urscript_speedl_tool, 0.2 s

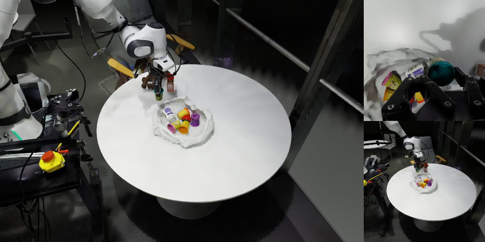R -119 767 994, -3 100 1, 3 -1 100, 51. Camera 901, 0 70 71, 100 0 0

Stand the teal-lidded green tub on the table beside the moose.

speedl(in_tool([0.167, 0.219, 0.039, 0.01, -0.02, -0.72]), a=5)
rq_move(221)
